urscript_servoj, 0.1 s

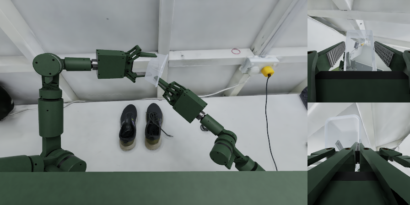R joints 99 -90 46 97 25 -5 -85, 542 -18 346, 68 72 16, -19 38 -90, 0. L joints -114 -112 108 -109 -35 83 -63, 587 3 386, 34 -89 -31, 24 -24 94, 75. Torso joints 228. Base. Head 0 55. Camera 115 -1 787, 58 0 -82, 0 -100 0
servoj([1.7319, -1.5767, 0.8046, 1.6904, 0.4444, -0.0828, -1.4867]) # right
rq_move(255) # right
servoj([-1.9820, -1.9601, 1.8775, -1.9040, -0.6182, 1.4471, -1.0992]) # left
rq_move(32) # left
set_torso([0.228])
set_base([0.000, 0.000, 0.0000])
set_head([0.0003, 0.9599])

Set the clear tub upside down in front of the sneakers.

servoj([1.7777, -1.5362, 0.7161, 1.5885, 0.5315, 0.1578, -1.4598]) # right
servoj([-2.0658, -1.9383, 1.9657, -1.9141, -0.5368, 1.5142, -1.1855]) # left
rq_move(44) # left
set_base([0.000, 0.000, -0.0002])
